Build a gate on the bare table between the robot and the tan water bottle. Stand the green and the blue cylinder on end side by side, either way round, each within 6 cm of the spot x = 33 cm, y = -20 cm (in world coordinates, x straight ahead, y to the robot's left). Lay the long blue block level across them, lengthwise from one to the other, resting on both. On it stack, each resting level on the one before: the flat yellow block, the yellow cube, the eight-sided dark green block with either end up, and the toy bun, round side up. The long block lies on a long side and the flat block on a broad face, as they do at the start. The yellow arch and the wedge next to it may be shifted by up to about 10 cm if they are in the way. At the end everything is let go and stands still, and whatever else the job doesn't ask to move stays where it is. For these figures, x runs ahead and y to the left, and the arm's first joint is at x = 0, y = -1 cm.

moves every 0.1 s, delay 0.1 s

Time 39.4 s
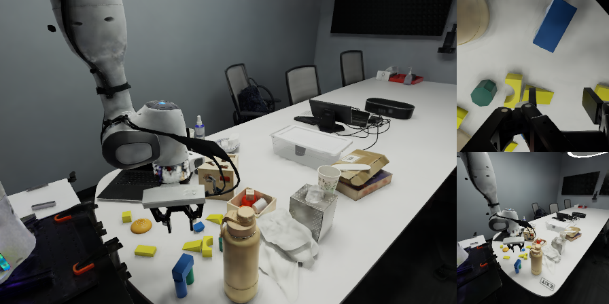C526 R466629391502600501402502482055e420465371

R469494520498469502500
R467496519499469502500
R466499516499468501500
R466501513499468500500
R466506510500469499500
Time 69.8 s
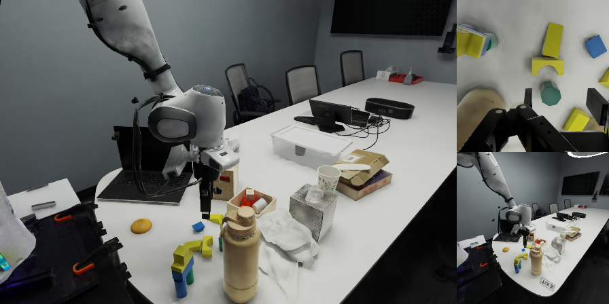C526 R485626403495600501496499600063e419471387

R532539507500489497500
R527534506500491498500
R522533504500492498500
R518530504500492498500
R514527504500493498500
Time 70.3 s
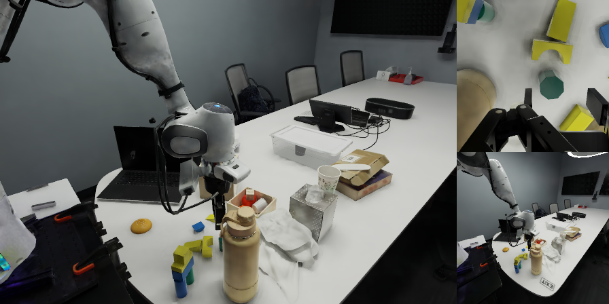C526 R492637404498600500485499599063e427480391

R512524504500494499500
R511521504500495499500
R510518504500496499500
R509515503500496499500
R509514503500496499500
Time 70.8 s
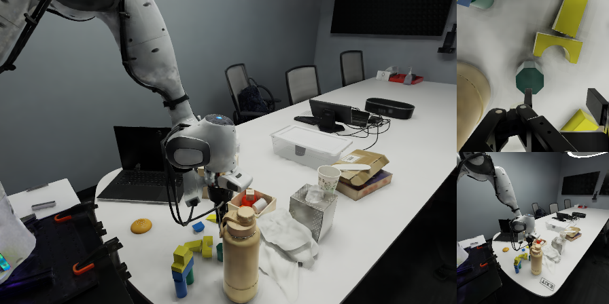C526 R494644404499600500480500598063e431485392

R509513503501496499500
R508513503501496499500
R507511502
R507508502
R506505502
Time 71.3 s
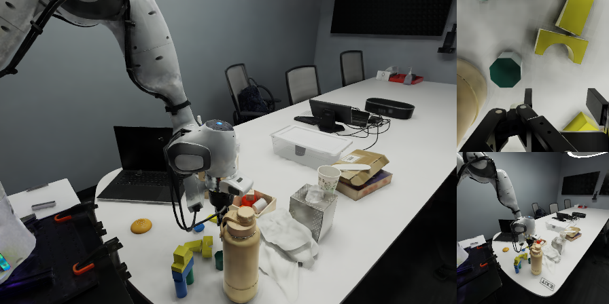C526 R495647404500600500477500597063e433488393

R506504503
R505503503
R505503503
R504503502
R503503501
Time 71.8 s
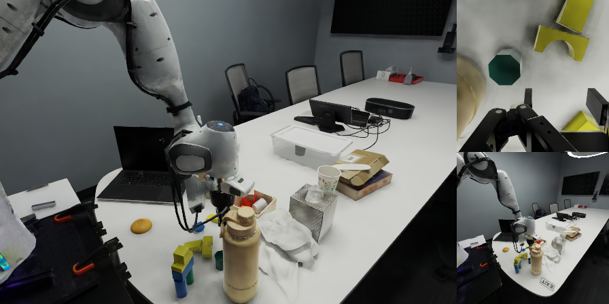C526 R496647405500600500476500597063e434489393

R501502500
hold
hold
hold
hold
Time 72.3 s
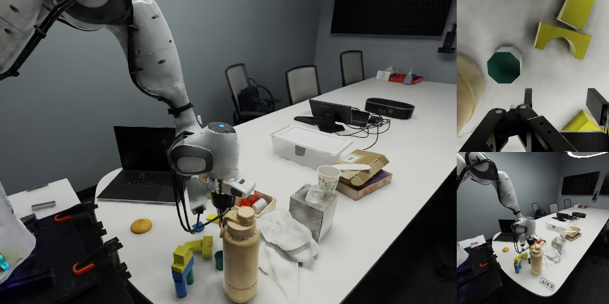C526 R497648405501600500476500597063e434489394

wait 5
R496495499499509499500
R493492498498517497500
R488490496496523495500
R484489495495526494500
R482488493494528493500
R481487490495529493500
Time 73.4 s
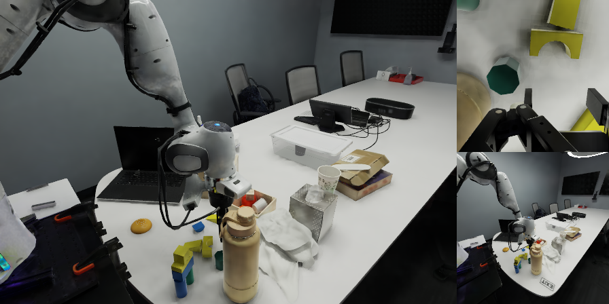C526 R494648405503600497500503600063e430489398

R482486487495529492500
R483486485495529492500
R485486483495529492500
R487487483495529492500
R490488482495529492500
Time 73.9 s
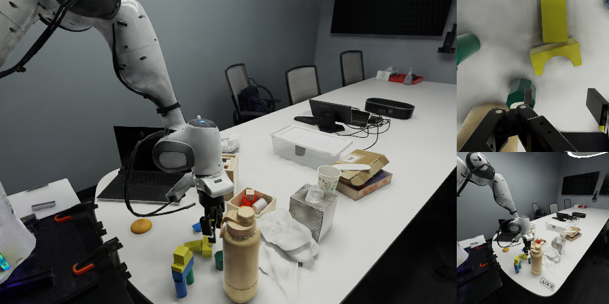C526 R489645400508599490538507592063e422489406

R493490481495529492500
R497493480494529492500
R501496479494529492500
R503499480494529493500
R505502481494529493500
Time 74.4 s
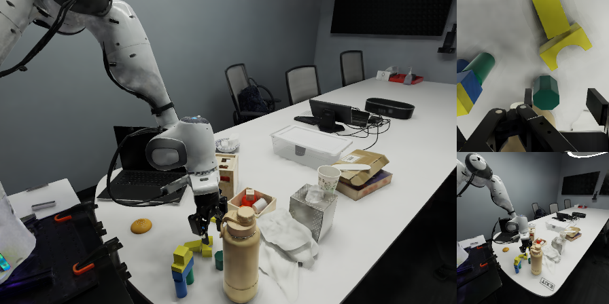C526 R489643394511598481568506573063e415490412

R508503484494529493500
R512504486495529493500
R512504492496521494500
R512505493496519495500
R511505494496518495500
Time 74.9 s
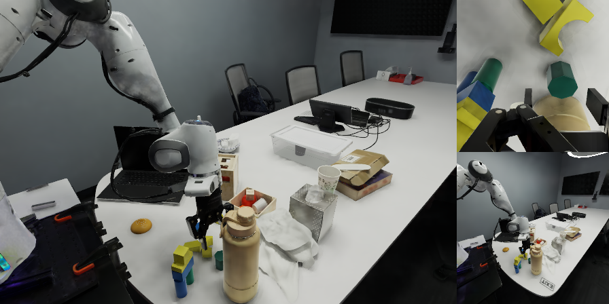C526 R490645390510596475585504552063e412496418

R511504494496518495500
R511505495495518495500
R509506496495519495500
R509507497495519495500
R508506498496515495500
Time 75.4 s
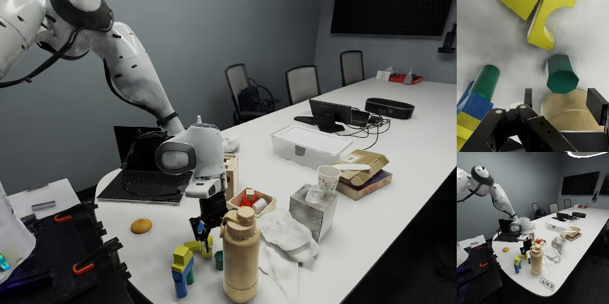C526 R492647388508595470595502532063e410501421

R507503499497509496500
R506501499497506497500
R504499499498504498500
R504497500498503498500
R503497500498503498500
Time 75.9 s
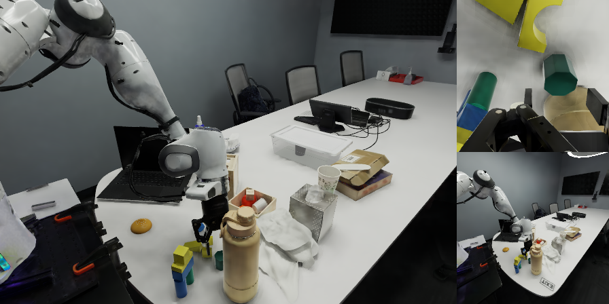C526 R494649388508594468597501526063e409505423

R502497500
hold
hold
hold
hold
